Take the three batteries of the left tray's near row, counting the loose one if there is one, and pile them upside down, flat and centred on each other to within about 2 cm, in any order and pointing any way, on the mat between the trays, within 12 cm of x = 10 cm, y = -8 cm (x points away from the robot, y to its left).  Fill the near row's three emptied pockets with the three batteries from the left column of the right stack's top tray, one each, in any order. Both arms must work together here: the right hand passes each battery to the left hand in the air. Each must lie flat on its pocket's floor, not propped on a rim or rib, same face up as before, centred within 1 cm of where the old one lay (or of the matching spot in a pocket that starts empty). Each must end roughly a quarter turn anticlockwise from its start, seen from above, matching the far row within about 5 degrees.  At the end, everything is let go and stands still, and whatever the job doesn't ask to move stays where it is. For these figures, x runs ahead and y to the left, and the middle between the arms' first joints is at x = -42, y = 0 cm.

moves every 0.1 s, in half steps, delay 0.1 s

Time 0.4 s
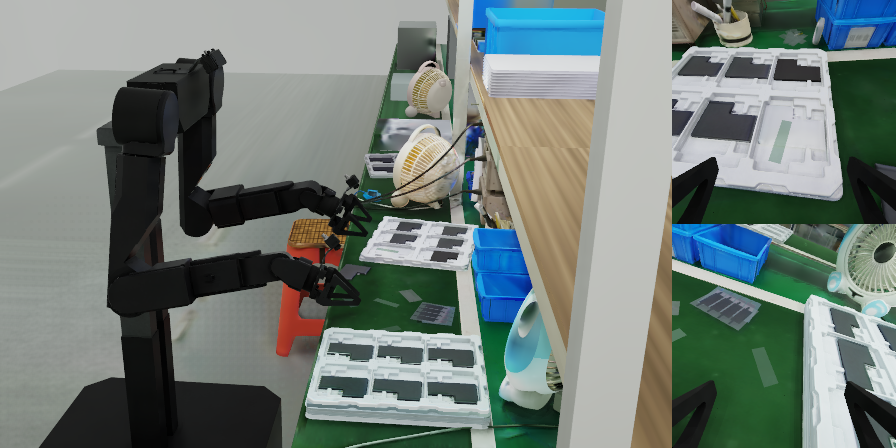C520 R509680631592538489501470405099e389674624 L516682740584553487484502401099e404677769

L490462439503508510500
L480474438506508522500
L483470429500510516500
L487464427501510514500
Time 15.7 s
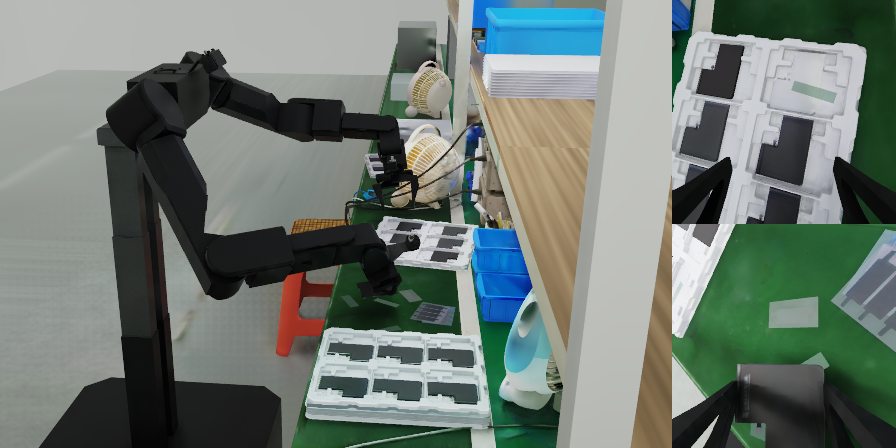C520 R526688662532580550535539415065e444643597 L541677770510589455402516509078e473612810

R488514477473498487490 L529514566539506504500e545438469
R486514479473498487490 L526518558539508506500e548442461
R484512483475498486490 L524520564541508506500
R484512483473498487490 L526520560539506504500
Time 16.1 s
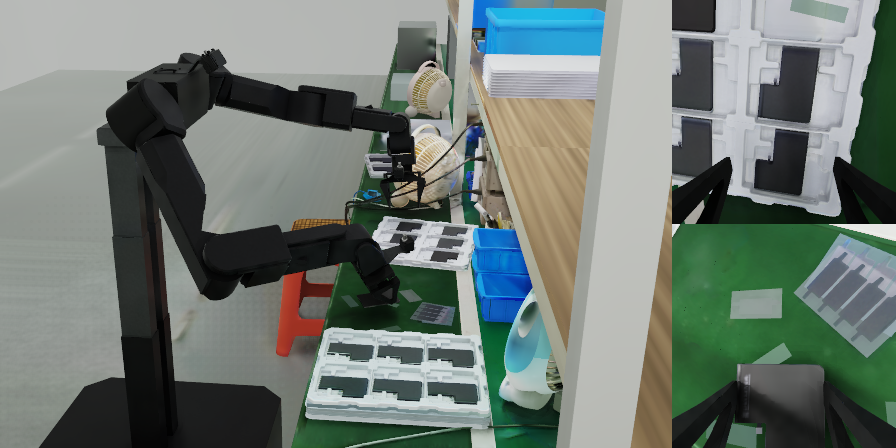C520 R526691657540585535537520409065e444642595 L545680782505597477402509517078e479604805

R485506493485496491490 L513512533524504502500
R486508497487496493490 L512512523522504502500
R491510487483500492490 L513512529526506501500
R487510493487498495490e488508499 L512510521522504502500
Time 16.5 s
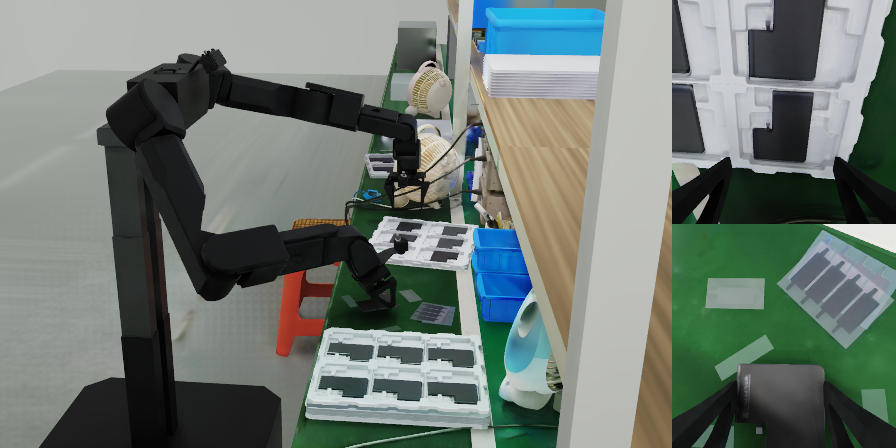C520 R525693653545586523538505407065e443642594 L547684790503600498402503522078e484602799

R488514499494498497490e488512501 L511512507514504501500e521492466
R490518503498498496490 L509516513512502501500e517494468
R494516503 L506516516512502503500
R496514500498500500490 L507512507508500499500
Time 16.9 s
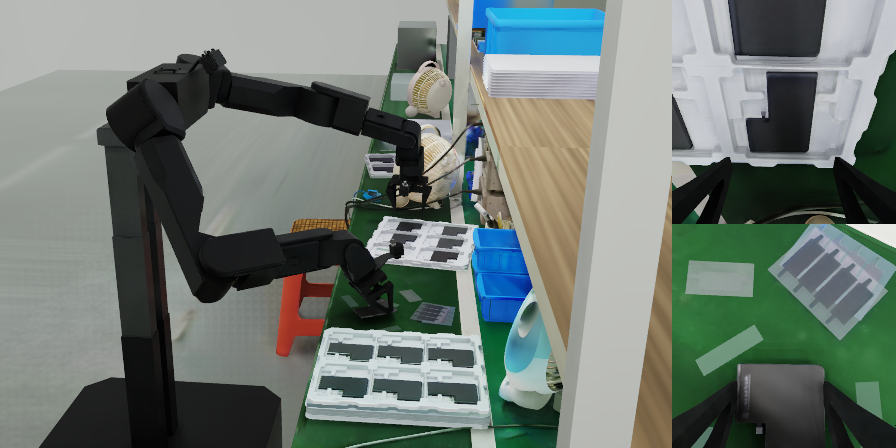C520 R524695652547586520539500408065e442643594 L549688792502600505403500523078e487601793

R494516501 L504512504
R494518503 L502514498
R494516505 L500516498
R495516507 L497520494
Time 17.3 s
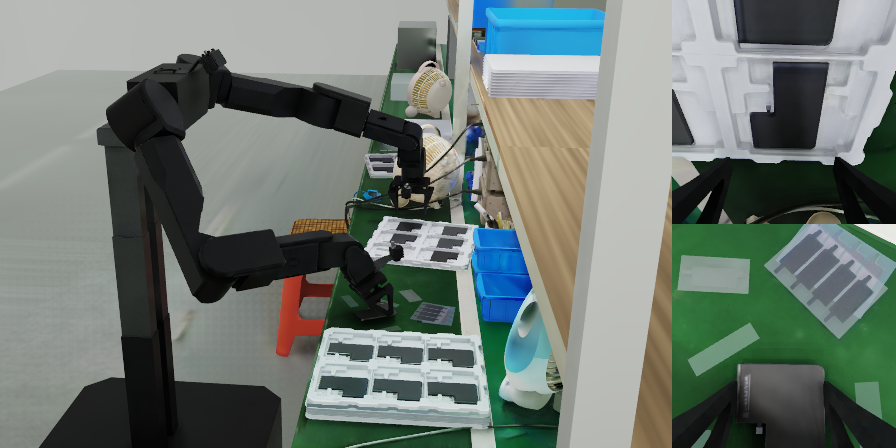C520 R524697651547586518538499408065e442643594 L550688792503600507403502523078e488602791

R495516509 L494524499
R495512511 L494518501
R495510511 L494512501
R495506511 L496506498
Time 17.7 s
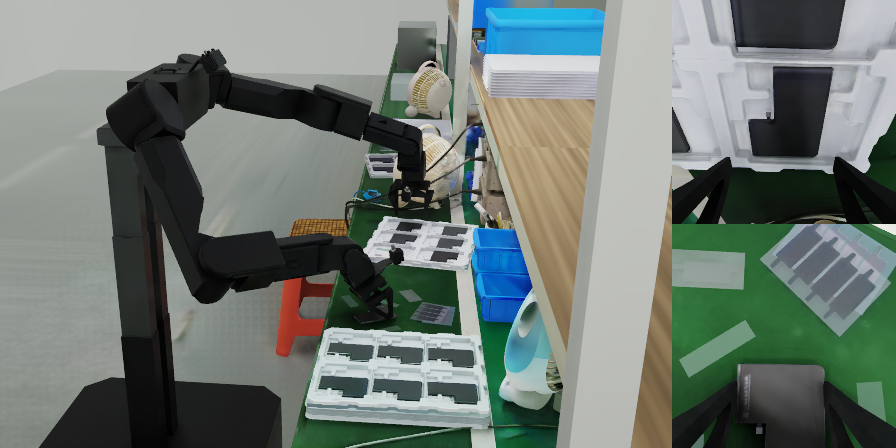C520 R524698651547586518538499407065e441643595 L550691792503600507403501523078e489603790

R497506510 L496506496
R495506511 L498506496
R495506511 L498506496
R495504509 L496506496
R498502504 L498506498
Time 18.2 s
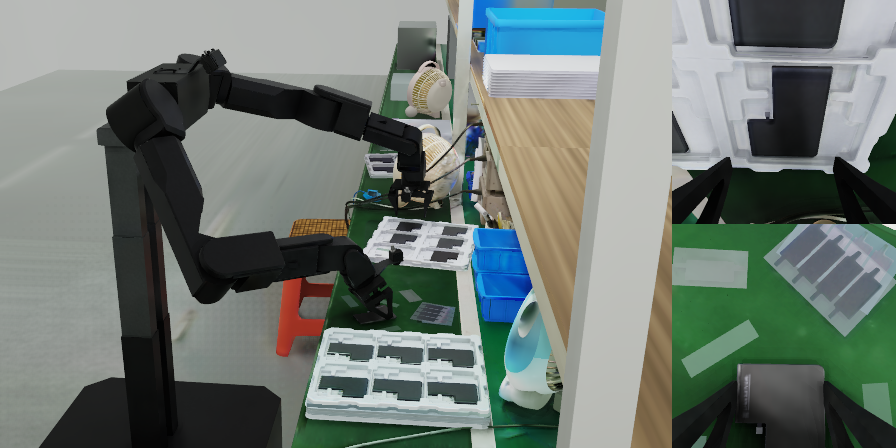C520 R523699652546587518538499408065e441644595 L550691792503600508403501523078e489603790

L500502496
hold
hold
hold
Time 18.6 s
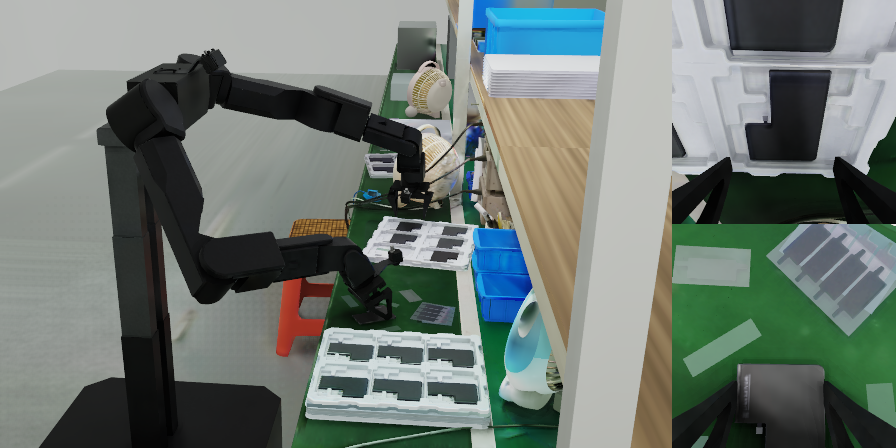C520 R523699652547587519538499408065e441644595 L550692792502600507403501523078e489603790

L500504500504502500500
L498508502508502499500
L496516498508502499500
L495522494508502499500
L497522488506502499500
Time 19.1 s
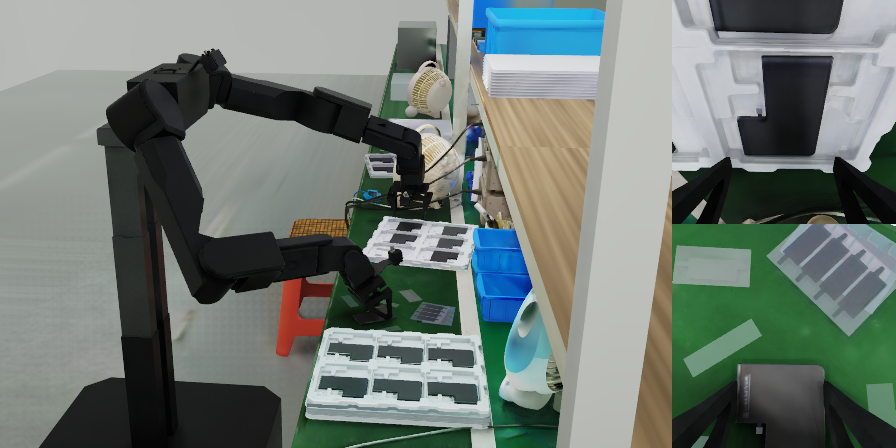C520 R523699652547587519538499408065e441644595 L549694795503599516403499524078e489605789

L499512486
L501512490
L502512498
L498518498
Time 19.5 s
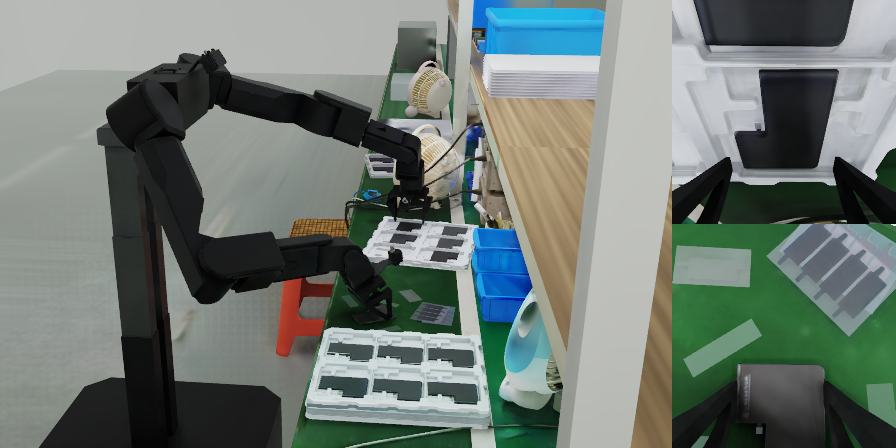C520 R523699652547587519538499408065e441644595 L550696792504599515403500525078e489607788

L496516502502498500500
L497510508
L499504506
L498502504
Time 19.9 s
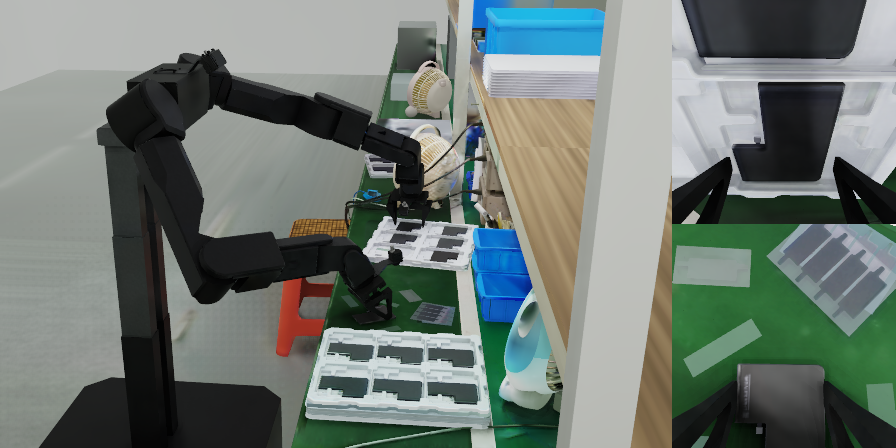C520 R523699652547587519538499408065e441644595 L549698793504599516403500525078e489608787

hold
hold
R500500500500500498518 L498504502
R500500500500500500518 L498508502
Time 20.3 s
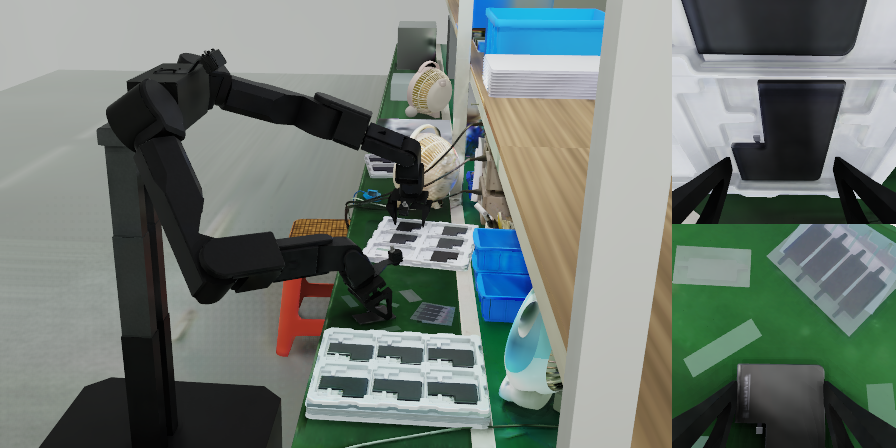C520 R523699652547586519538499408067e441644595 L549698793504599516403500525078e489608787

R498498500500500500514 L500510502500500500474
R498496500 L500510500500500500474
R498484502 L500508498502502500485
R498474500 L500508496502502500488
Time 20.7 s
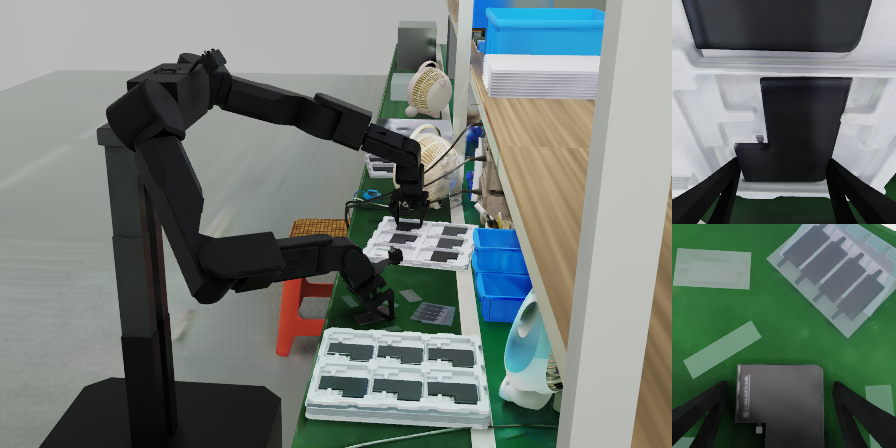C520 R523699652547586518538499408081e441644595 L549698793504599516403500524065e489608786

R501456506510498497500 L502502498500502500488
R507442507516496494500 L504496502502504500488
R508440501521498492500 L510486503502508498490
R508444499525498492500 L515474505502510496490
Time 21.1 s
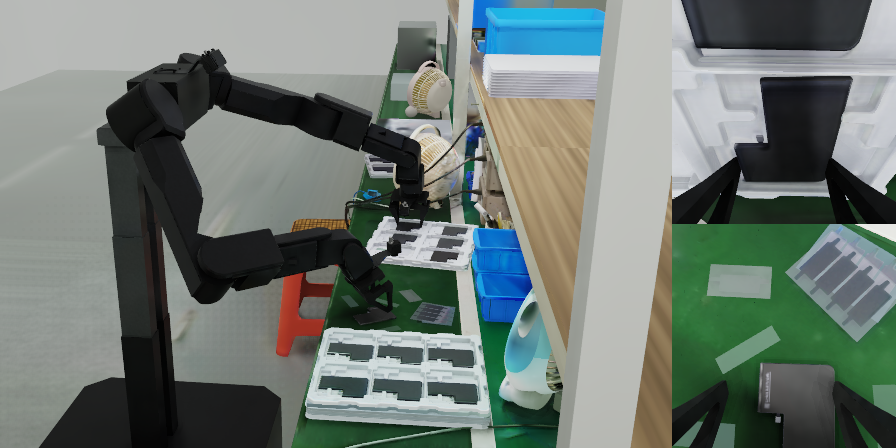C520 R523690656547583530541510409081e440643593 L550698793505599516403500526065e489607787

R506446503527496491496 L512460503500510498490
R500454504527496493500 L512448495496510498490
R498460502527498493500 L509434489488500501490
R500458500525498493500 L502434476482492506490
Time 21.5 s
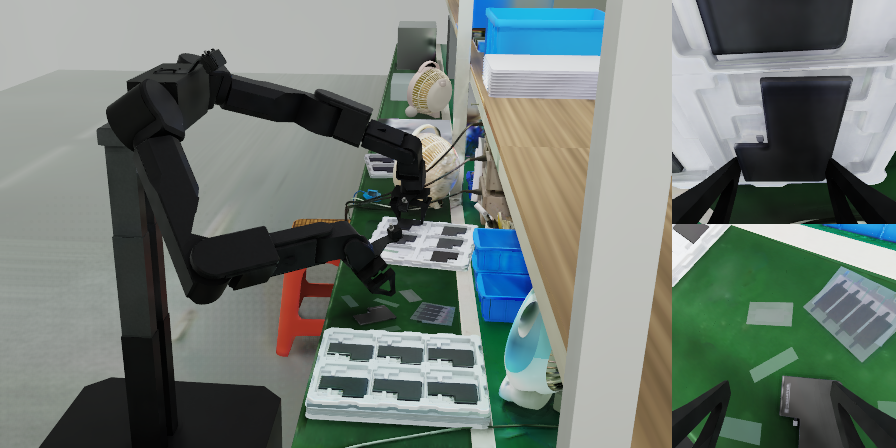C520 R524683659550574546545524414077e438642591 L550692791503599512404499529065e489604788

R500456502525496493500 L496440458475486510490
R502454502527496493500 L493444446469484511490
R502458502528498495500 L495446444469480511490
R502464498526500495500e480512500 L495448446469478513490
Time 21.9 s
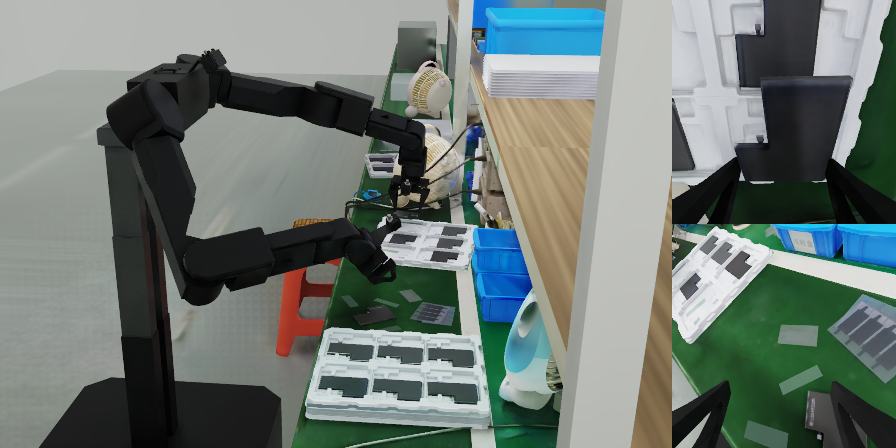C520 R524673663550559564551540423077e435644590 L545683781490599490402492517065e490599788

R504470502526500495500e484516504 L494458440471480513490
R507476509528500497500 L495464428471482511490
R505488514518498498500 L499476448478488506490
R506488520516498498500 L495482450479486508490e503496494
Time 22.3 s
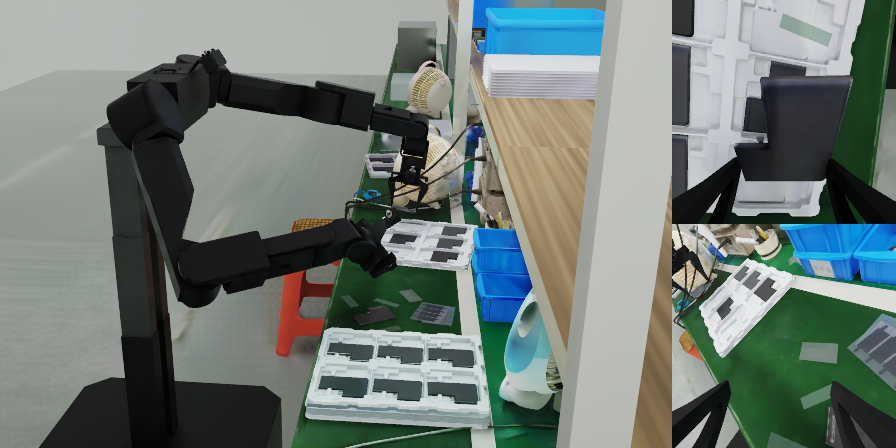C520 R524668666550547573553549431077e433646592 L543677768484594470401486508065e491598787

R506486523522498498500 L486482443477482512490e503492494
R506488520520500498500 L491488465487488509490
R506492520518500498500 L487492473487488511490
R506488522522498498500 L483486453479484512490
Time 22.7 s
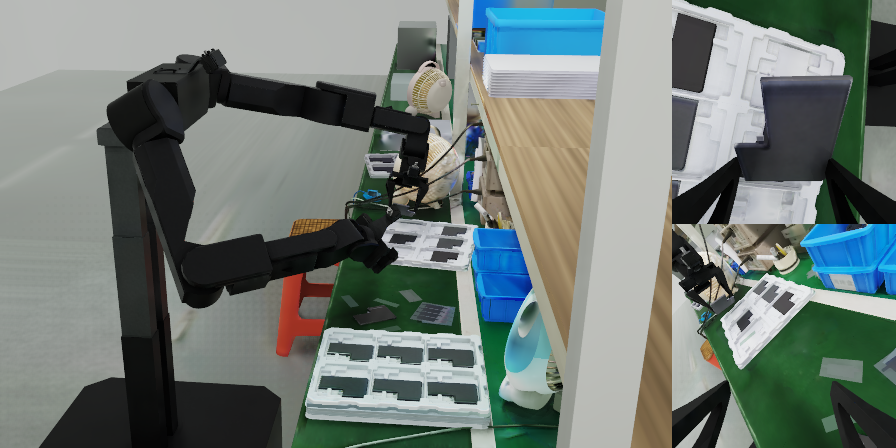C520 R525665670550537578556555438077e434648594 L540675756480586453402478501065e491599786

R508490519518500498500 L486494479493492509490
R508490521520500500500 L482496476489490511490
R506488522524498498500 L480488456481484514490
R508492517518500498500 L474504476495496513490
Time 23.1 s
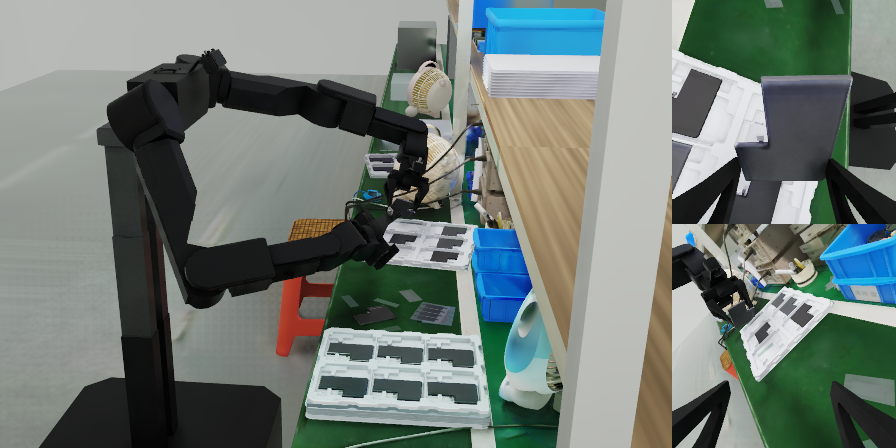C520 R526661677548523585560562449077e435651598 L538673744479577439405469495065e491599785

R508494519518500500500 L467498469487494513490
R508486521524498498500 L477486450479486512490
R510490519518498500500 L468490461485496512490
R508492519518500500500 L467488455483496512490
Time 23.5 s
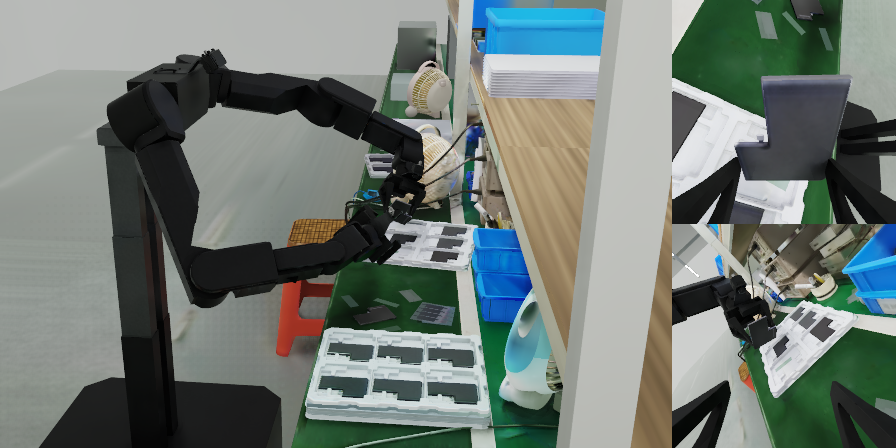C520 R526659682547512588562567458077e437653602 L534672736478568430408462492065e491599786

R508484521522498498500 L474482444475488514490
R508488519518500498500 L470488457481492512490
R510492521518500498500 L469492455481492512490
R508486521522498498500 L467490447475488516490
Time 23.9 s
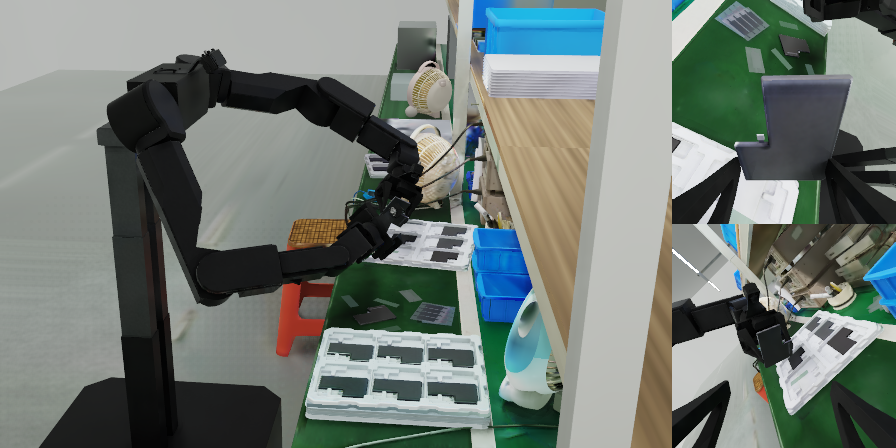C520 R527655687544497590565570470077e439656608 L532668724482554418412453489065e491600787

R512492517520500500500 L469492455479492514490
R510492517520498498500 L465492451479494514490
R509490513522498498500 L472484440475486514490e486528519
R513496509516500500500 L471484451479490512490e486524519
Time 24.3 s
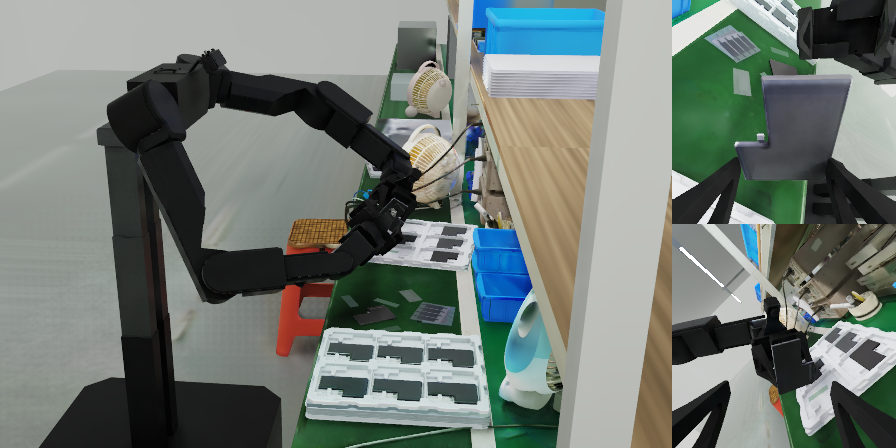C520 R527653692542485590567572481077e440658613 L529668715485542411417445488065e490603788

R511496509518500498500e507514533 L465482449475492512490
R510494503522500496500e507512533 L477478450475488512490
R511500505520500500500 L473482452477490512490
R508508503514500503500 L472486457481494512490
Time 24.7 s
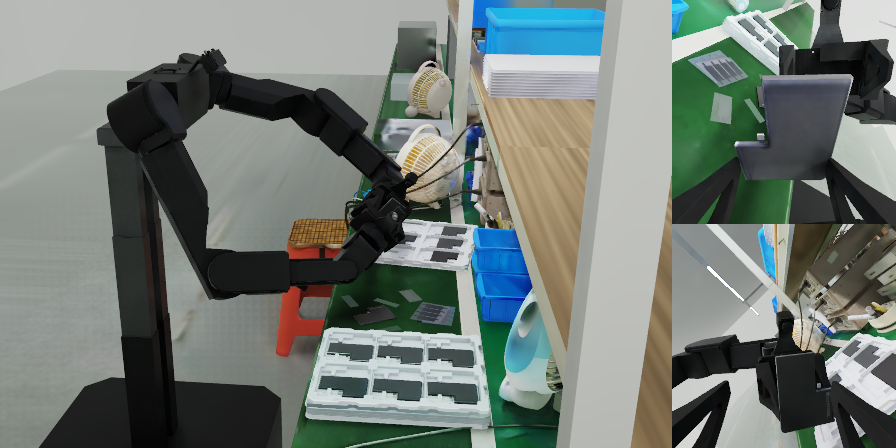C520 R527652695539472588570571492077e442660619 L525666705490528404423437490065e488607789

R508504499514500501500 L478484462485496510490
R506502501512500501500 L485482467486496505490
R508500501510500501500 L485482471486496505490e492516505
R508496497508500499500 L483486472488498505490
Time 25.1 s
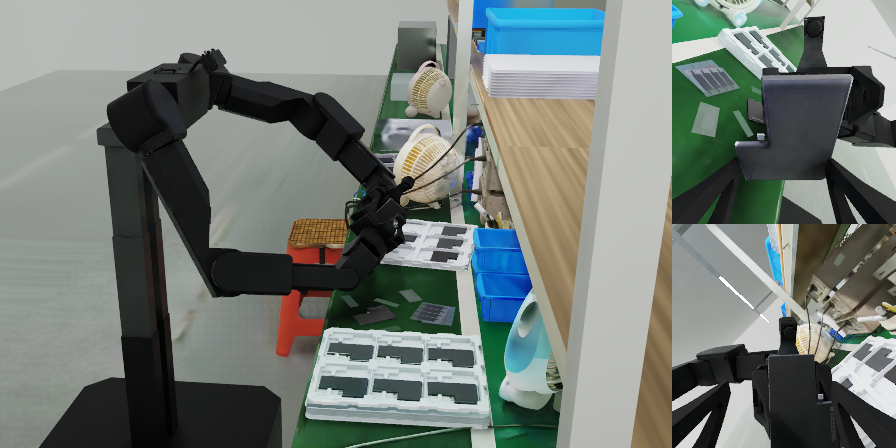C520 R527653696538465586570572498077e443661623 L524665701494520402427433491065e487610789

R510498499506502499500 L481488474490500505490
R508498497 L488488481494502503490
R506494499508500499500 L490482479492500503490
R508492499512500497500 L490484479490498503490
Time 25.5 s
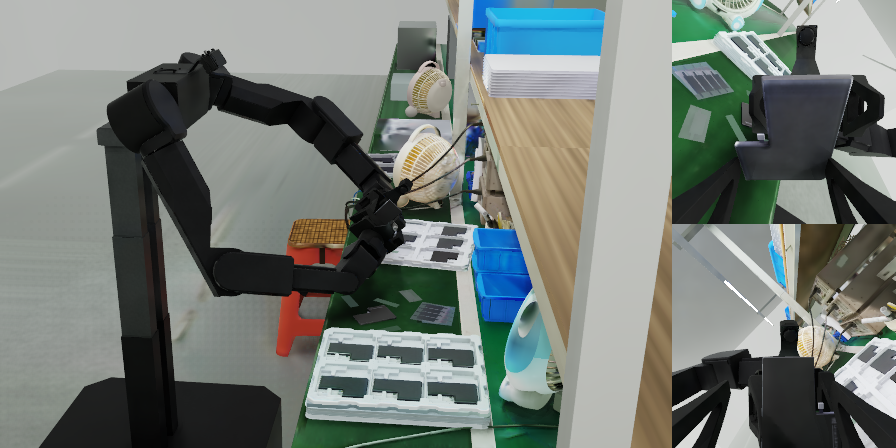C520 R527653696537462585570571501077e443662625 L523665699495517402428431491065e487613789

R510498503512500499500 L486486475490500503490
R512496501508500501500 L486490479492502503490
R514492495 L488488485494502503490
R511488493 L493488491
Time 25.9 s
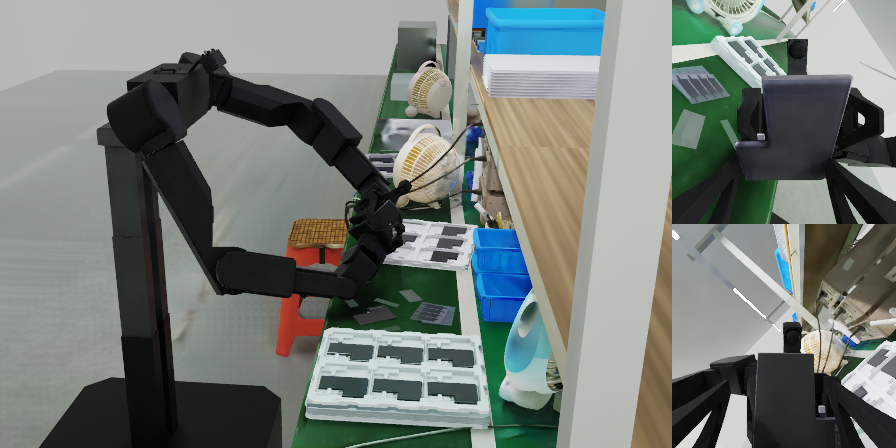C520 R527654697537457582570572506077e444662628 L522665696496514401429430493065e486614789

R510486495 L493488493
R509486493 L493488495
R508488495 L493488495
R504496496 L496490496
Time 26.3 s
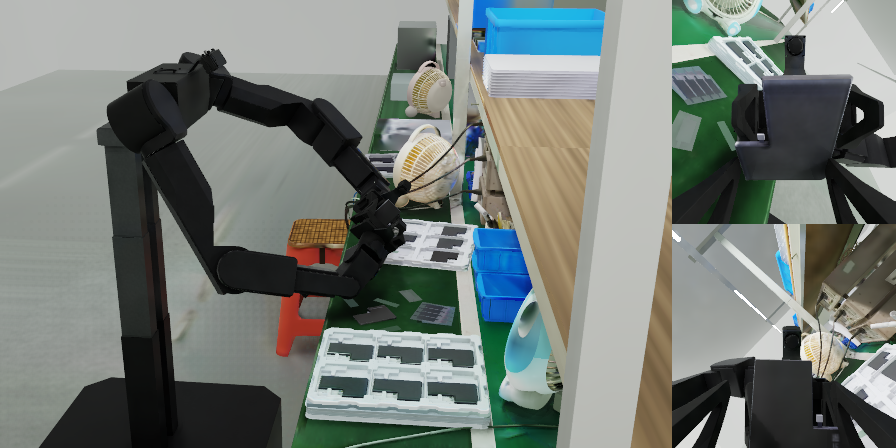C520 R528653697537456582570571506077e445662628 L521664696495513401430429494065e487614789

L500494500
L502496500
hold
hold
R500500498500500500460
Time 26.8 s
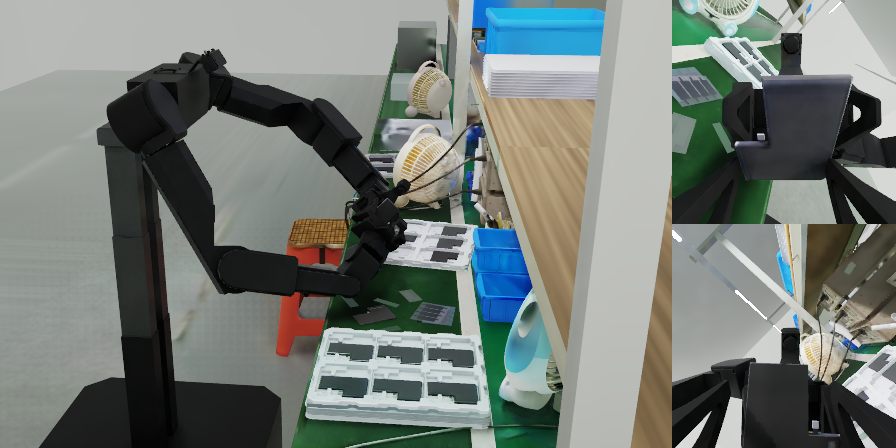C520 R528652697537456582570571506077e445662628 L520663695495512401430429495065e487614789

R501500494500500500460
R501500490500500500465
R503500488500502500486
R503500486500502498487
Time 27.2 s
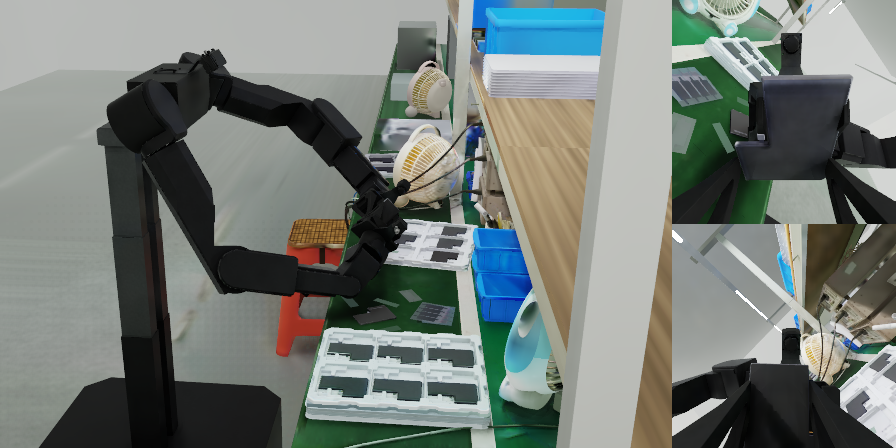C520 R528652697537456582570571507042e445662628 L521663695496512401430429494065e487614789

R501502488498500498487
R503502488498502500487
R503500488
R501500490 L500500502500500498514
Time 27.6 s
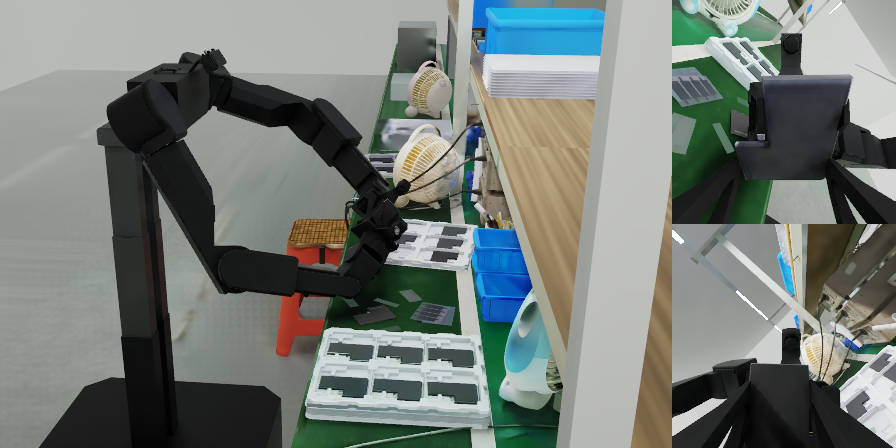C520 R528652696537456582570571507042e445662627 L521663695496513401430429494065e487614789

R501502490 L500500502500500498514
R501502490 L500500500500500500512
L500506500
R499496506 L500504502
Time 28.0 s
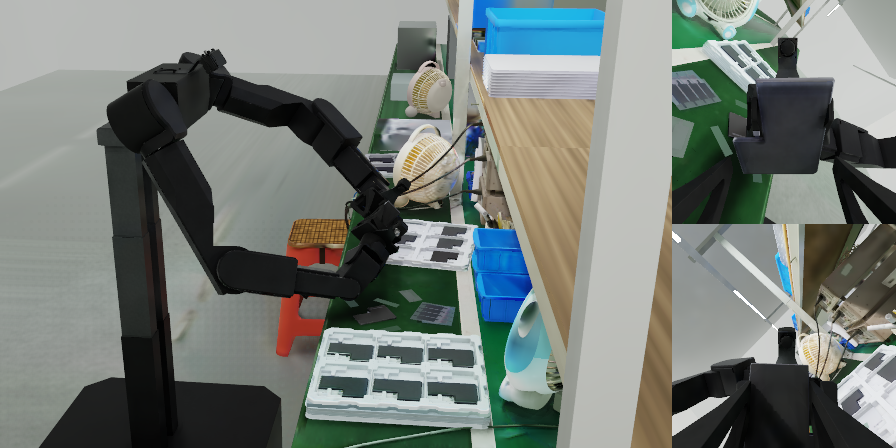C520 R528653694537457582570571505042e445661626 L521662695496511401430429495077e487614789

R499496506 L500504502
R498496504
R498496502 L498502502
L500502504
R497500494498500498490 L499502514502502498500
R499504486496500500490 L499502526506504495500
